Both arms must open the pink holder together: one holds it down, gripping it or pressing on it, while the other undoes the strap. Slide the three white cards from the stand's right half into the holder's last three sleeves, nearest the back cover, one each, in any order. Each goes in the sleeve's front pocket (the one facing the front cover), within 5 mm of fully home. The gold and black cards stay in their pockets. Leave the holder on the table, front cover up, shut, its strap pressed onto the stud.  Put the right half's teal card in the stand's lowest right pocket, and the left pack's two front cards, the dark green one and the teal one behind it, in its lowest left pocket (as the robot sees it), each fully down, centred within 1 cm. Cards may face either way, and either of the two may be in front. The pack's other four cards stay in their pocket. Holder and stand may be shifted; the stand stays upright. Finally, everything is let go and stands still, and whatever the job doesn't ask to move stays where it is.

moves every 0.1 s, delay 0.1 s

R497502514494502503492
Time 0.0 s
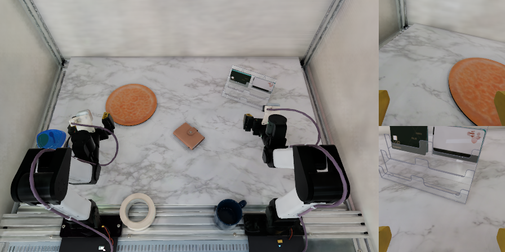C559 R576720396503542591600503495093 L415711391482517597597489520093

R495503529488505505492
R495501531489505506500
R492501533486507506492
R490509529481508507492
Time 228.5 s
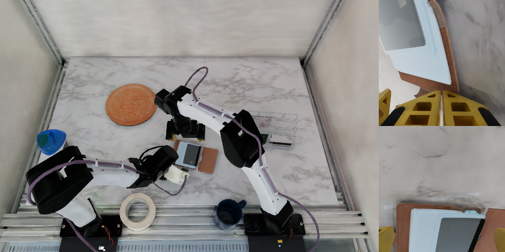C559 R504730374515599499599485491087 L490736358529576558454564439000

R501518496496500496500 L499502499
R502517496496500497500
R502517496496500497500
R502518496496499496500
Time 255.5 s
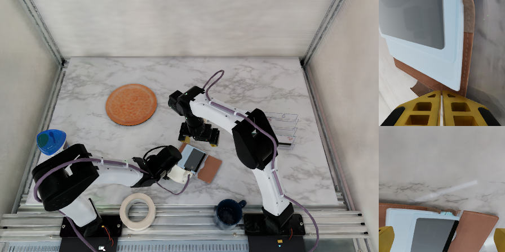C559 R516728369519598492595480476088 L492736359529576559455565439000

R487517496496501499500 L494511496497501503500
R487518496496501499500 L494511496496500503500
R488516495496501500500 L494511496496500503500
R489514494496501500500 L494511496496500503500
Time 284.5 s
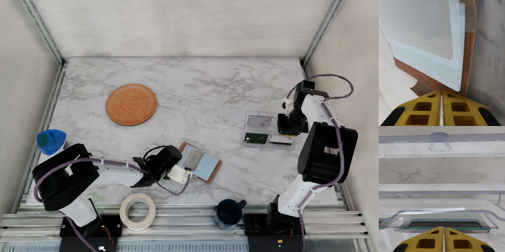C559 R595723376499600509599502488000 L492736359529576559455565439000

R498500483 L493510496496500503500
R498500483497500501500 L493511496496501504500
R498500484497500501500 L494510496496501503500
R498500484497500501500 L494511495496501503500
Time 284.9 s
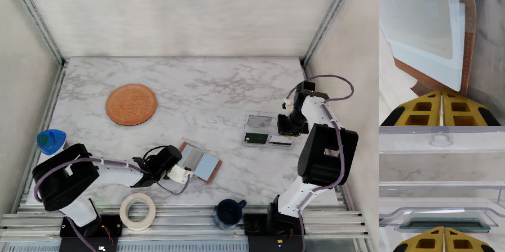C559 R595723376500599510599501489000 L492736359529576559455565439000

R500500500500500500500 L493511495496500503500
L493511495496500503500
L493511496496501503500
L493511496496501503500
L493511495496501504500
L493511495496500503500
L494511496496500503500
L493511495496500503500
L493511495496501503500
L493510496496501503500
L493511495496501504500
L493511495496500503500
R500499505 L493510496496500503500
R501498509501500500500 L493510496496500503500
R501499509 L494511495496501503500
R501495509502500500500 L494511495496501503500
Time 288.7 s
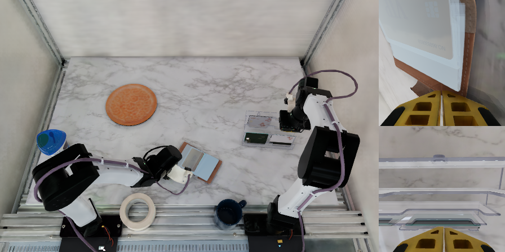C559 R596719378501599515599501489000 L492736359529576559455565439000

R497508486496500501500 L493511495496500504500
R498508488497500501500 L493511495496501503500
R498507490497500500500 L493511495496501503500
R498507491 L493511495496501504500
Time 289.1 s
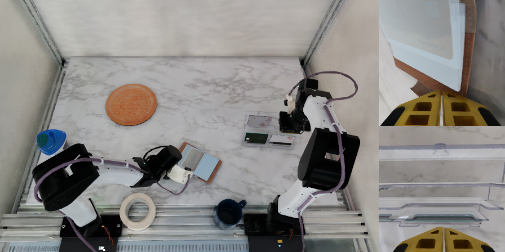C559 R595719377501599515599501489000 L492736359529576559455565439000

R498507491 L493511495496500503500
R498507491 L493511496496500503500
R499506493 L493511496496501504500
R499503496 L493511495496501504500
L493511495496500503500
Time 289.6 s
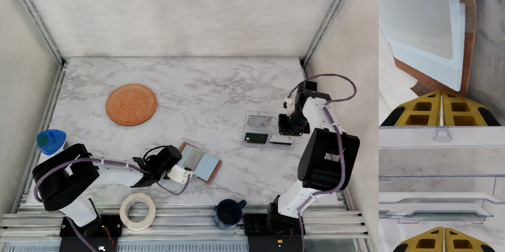C559 R595720375500599513599501489000 L492736359529576559455565439000

L493510496496500503500
L493511495496501504500
R501503500499500501500 L493511495496501503500
R501506500498500501500 L493511495496501503500
R500507500 L493511496496500503500
R500510501497500501500 L493510495496500503500
R500512501495500501500 L493511495496501503500
R500513501495500501500 L493511496496501504500
R500513501496500501500 L493511495496501504500
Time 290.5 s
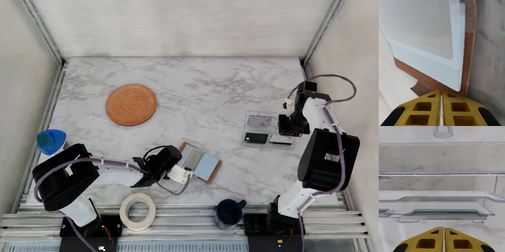C559 R595721375500599512599501489000 L492736359529575559455565439000

R501510502497500501500 L494510495496500503500
R501508502 L493511495496500503500
R500508501497500501500 L493511495496501503500
R500508501497500501500 L493511496496501503500
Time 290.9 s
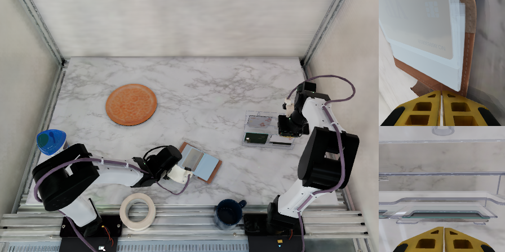C559 R595722375500599511599502489000 L492736359529575559455565439000

R500507502 L493511496496501504500
R501503503 L493511495496500503500
R501501503 L493511495496500503500
R501501503 L493511495496500503500
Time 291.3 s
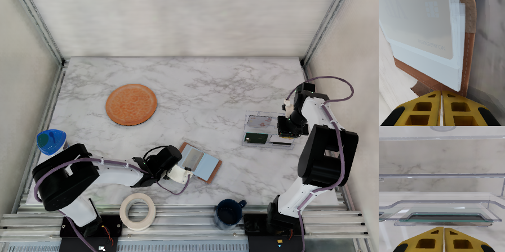C559 R595723374499600509599502489000 L492736359529575559455565439000

R501501503 L493510496496501503500
R500501502 L493511496496501504500
L493511495496501504500
L493511495496500503500
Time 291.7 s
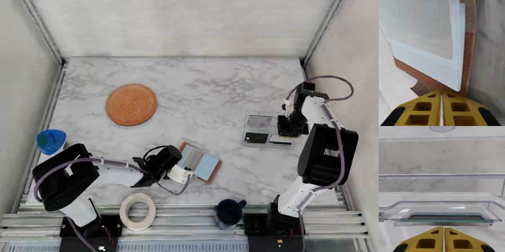C559 R595723375499600508599502489000 L492736359529575559455565439000

L493511495496500503500
R500501496 L493511495496501503500
R499501491 L493511495496501504500
R499501487 L493511495496501503500
R499500483 L493511495496500503500
R498500479 L493510495496500503500
R498499478 L493511495496501504500
R498499476497500501500 L493511496496501504500
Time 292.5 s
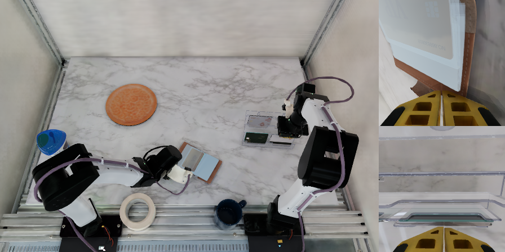C559 R595723374500599511599501489000 L492736359529575559455565439000

R498500475496500501500 L493511496496501503500
R498500475496500501500 L493510495496500503500
R498500473496499501500 L493511495496500503500
R498500475496499501500 L494511495496500503500
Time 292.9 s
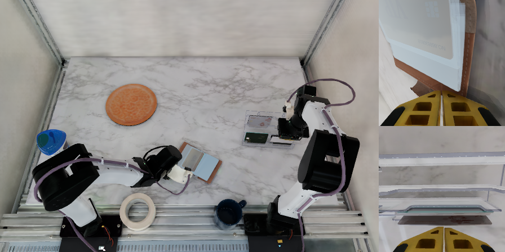C559 R595723372500599512599501488000 L492736359529575559455565439000

R498500478496499501500 L493510495496501503500
R498500481496499501500 L493510496496501503500
R497500482496499501500 L493511495496501504500
R498500482496499501500 L494510495496500503500
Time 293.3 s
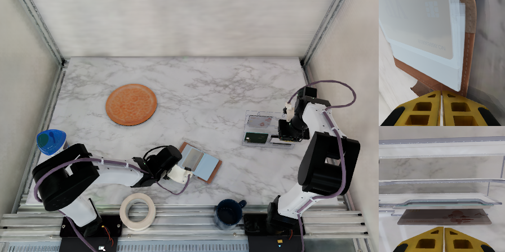C559 R595723371500599512599501488000 L492736359529575559455565439000

R500500500500500500500 L493511495496500503500
R500500500 L493511496496501504500
R500500503 L493511495496501504500
R500500503 L494511495496501503500
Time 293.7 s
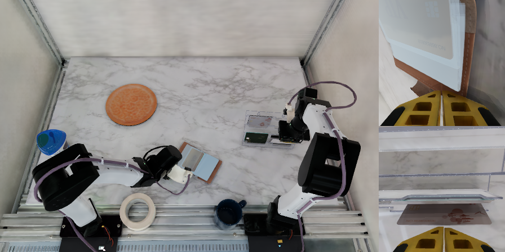C559 R595723370500599511599501488000 L492736359529575559455565439000

R500500503 L493511495496500503500
R500500503 L493511495496500503500
R500500503 L493511495496501504500
R500500503 L493511495496501504500
R500500503 L493511496496501503500
R500500503 L493510495496500503500
R500500502 L493511495496500503500
L493511495496500503500
R500491501 L493511495496501504500
R500483501 L493511495496501504500
R500482502501509501514 L493511495496501504500
R500483501501517502506 L493511495496500503500
R499488498501524503500 L494510495496500503500
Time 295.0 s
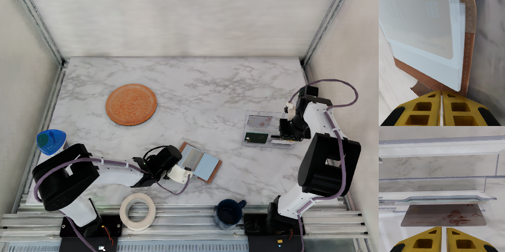C559 R595721371500599512599502485006 L492736359529575559455565439000

R499489497501528504500 L493511495496501504500
R499488498502530504505 L493511495496501503500
R499488498502531504505 L493511495496501503500
R499488498502531504505 L494511495496501503500
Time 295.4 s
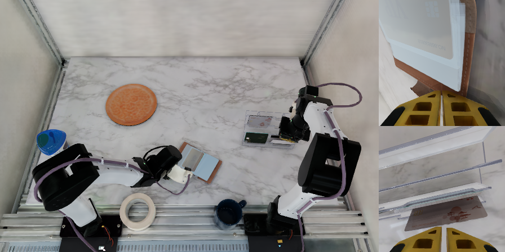C559 R595721371500599511593504463004 L492736359529575559455565439000

R499489498503531505500 L493511495496500503500
R499489497503531505500 L493511495496500503500
R499489497503532505500 L493511495496501504500
R499489497504532505500 L493511496496501504500
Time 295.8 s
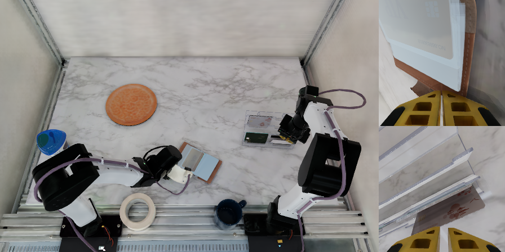C559 R595721371501599511579507439006 L492736359529575559455565439000

R499491496504532505500 L493510496496501503500
R498492496504532505500 L493511495496500503500
R499492497504532505500 L493511495496500503500
R499492499504532505506 L493511495496500503500
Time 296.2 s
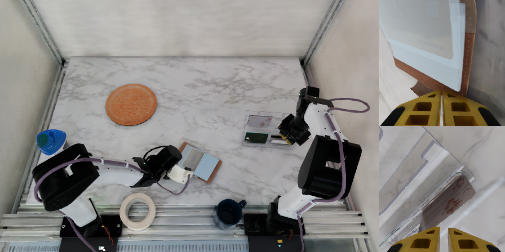C559 R596720370501599512559509420006 L492736359529575559455565439000

R499492499504532505506 L493511495496501503500
R499493499504532505500 L493511495496501504500
R499493499505532504500 L493511495496501504500
R499492499505532504500 L493511495496500503500
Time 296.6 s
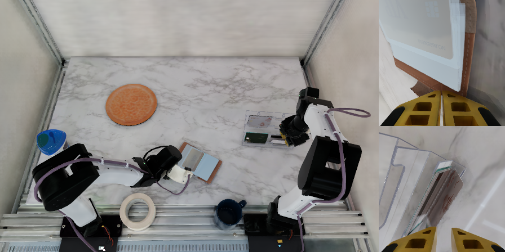C559 R596721370501599511534510406012 L492736359529575559455565439000

R499492499505532504500 L493511495496500503500
R499492500505532504500 L493511495496501503500
R499493499504532504500 L493511495496501504500
R499492500504524503500 L493511495496501504500
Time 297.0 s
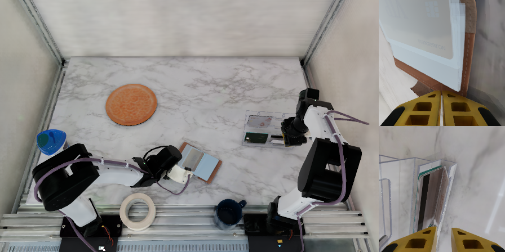C559 R596721370502599513505513401012 L492736359529575559455565439000

R499492500504515502500 L493511495496500503500
R499492500504509501500 L493511495496500503500
R499492499503505500500 L493510496496501503500
R499492499503504500500 L493511496496501503500
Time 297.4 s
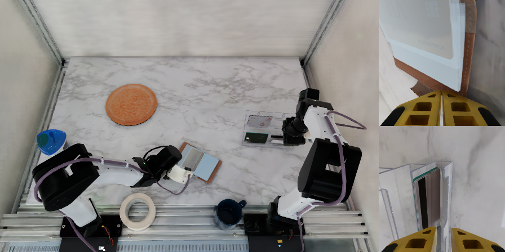C559 R596721370502599513491514401012 L492736359529575559455565439000

R499492499503503500500 L493511495496501504500
R499493499503502500500 L494511495496500503500
R499497499 L493511495496500503500
L493510496496501503500
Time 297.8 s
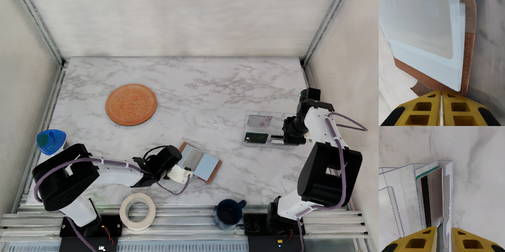C559 R596719370503599516488517402012 L492736359529575559455565439000

L493511495496501503500
L493511495496501504500
L493511495496500503500
R500505501498500501500 L493511495496500503500
R500510502496500501500 L493511495496501504500
R500514503494500501500 L493511495496501503500
R500516504494500502500 L493511495496501504500
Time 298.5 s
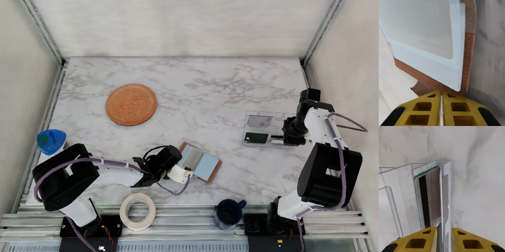C559 R596719370502599515488515402012 L492736359529575559455565439000

R501514505495500502500 L493511495496500503500
R502510507496500501500 L493511495496500503500
R502510508496500501500 L493511495496501503500
R501510508496499501500 L493511495496501503500
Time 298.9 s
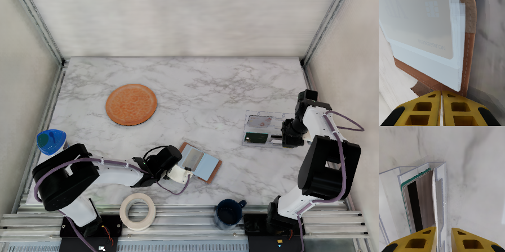C559 R596723370501599511487511401012 L492736359529575559455565439000

R501511505496500501500 L493510495496501503500
R501511502495500501500 L493511495496500503500
R501512501495500501500 L493511495496500503500
R501511500495500501500 L493511495496501504500
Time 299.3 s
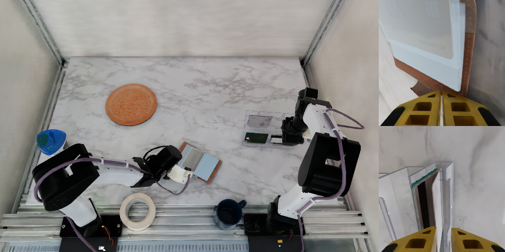C559 R596723372500599511487511401012 L492736359529575559455565439000

R500511499495500501500 L493511495496501504500
R500512498495500501500 L493511495496501504500
R500511498495500501500 L493511495496500503500
R500511498495500501500 L493511495496500503500
R500511498495500501500 L493511495496501503500
R500511497495500501500 L493511495496501504500
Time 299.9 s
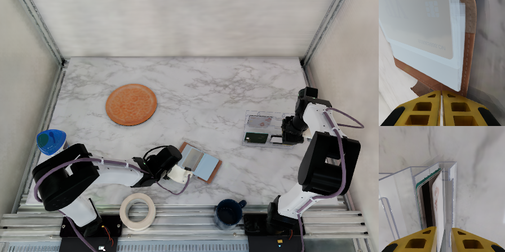C559 R597723372500599511487511401012 L492736359529575559455565439000

R500511495495500500500 L493511495496501504500
R500511495494500500488 L493511495496500503500
R500511494494500500488 L493511495496500503500
R499512491493500501500 L493510496496501503500
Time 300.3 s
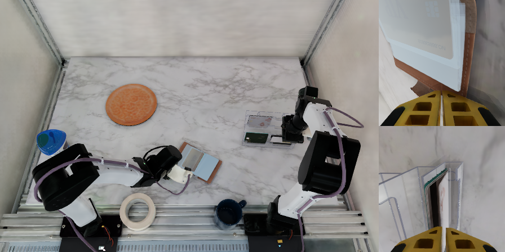C559 R597723374500599513487513402001 L492736359529575559455565439000

R499512489493500501500 L493511495496501504500
R499512489493500501500 L493511495496501504500
R499512490493500501500 L493511495496500503500
R499512490493500501500 L493510495496500503500
R499512490493500501500 L493511495496501503500
R499512490493500501500 L493510496496501503500
R499512490493500501500 L493511495496500503500
R498512490493500501500 L493511495496500503500
R498512490493499501500 L493511495496500504500
R499512490493500501500 L493511495496501504500
R499512490493500501500 L493511495496501504500
R498497488493500501500 L494510495496501503500
R498483486493500501500 L493511495496500503500
R498469485493500501500 L493511495496500503500
R499456487495499500500 L493511495496501504500
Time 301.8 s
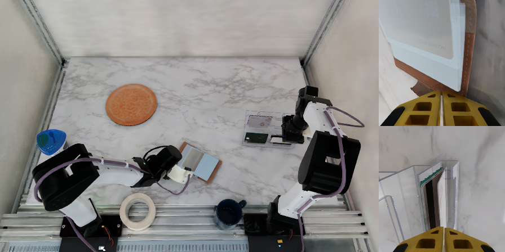C559 R596722373499599510487510401000 L492736359529575559455565439000

R499464490497499499500 L493511495496501504500
R499475489497499499500 L493511495496501504500
R499486488497499499500 L493511495496500503500
R501489491 L493511495496500503500
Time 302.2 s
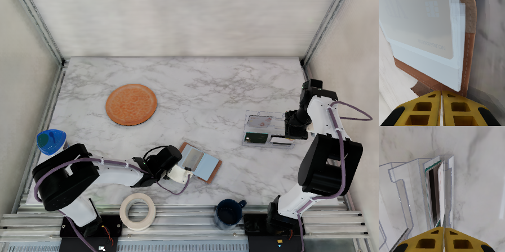C559 R596714372498600508487508401000 L492736359529575559455565439000

R502489495 L493511495496501504500
R502489496 L493511495496501503500
R502490498 L493511495496501503500
R502492499 L493511495496500503500
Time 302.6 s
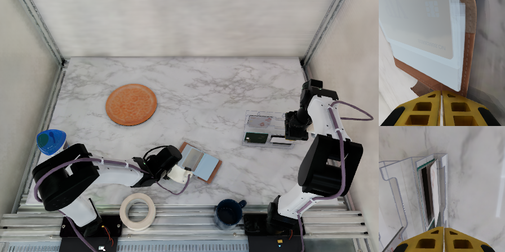C559 R596713370498600506487506401000 L492736359529575559455565439000

R501496499 L493511495496500503500
L493511495496501504500
L493511495496501504500
L493511495496501504500
